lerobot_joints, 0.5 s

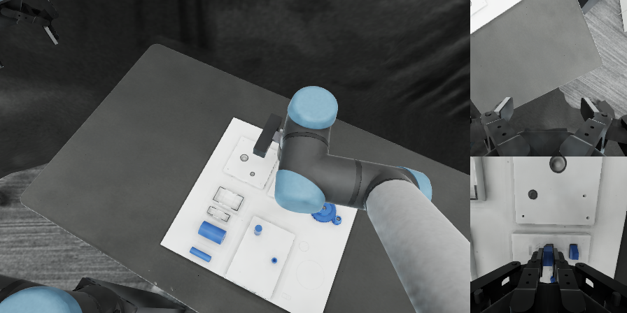R joints -166 -70 115 -136 -90 -76, 475 9 47, 0 0 -100, 100 1 0, 11. L joints -167 -104 100 -86 -90 133, 351 469 363, -1 0 -100, -87 50 1, 85. Camera 154 -10 766, 39 19 -90, 44 -90 0
{"right_j1.pos": -166.0, "right_j2.pos": -69.8, "right_j3.pos": 115.1, "right_j4.pos": -135.6, "right_j5.pos": -89.8, "right_j6.pos": -76.2, "right_grip.pos": 13, "left_j1.pos": -166.8, "left_j2.pos": -103.5, "left_j3.pos": 100.3, "left_j4.pos": -86.5, "left_j5.pos": -90.0, "left_j6.pos": 133.0, "left_grip.pos": 100}

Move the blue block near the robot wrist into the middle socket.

{"right_j1.pos": -166.0, "right_j2.pos": -69.2, "right_j3.pos": 115.3, "right_j4.pos": -136.4, "right_j5.pos": -89.8, "right_j6.pos": -76.2, "right_grip.pos": 0, "left_j1.pos": -166.8, "left_j2.pos": -103.5, "left_j3.pos": 100.3, "left_j4.pos": -86.5, "left_j5.pos": -90.0, "left_j6.pos": 133.0, "left_grip.pos": 99}
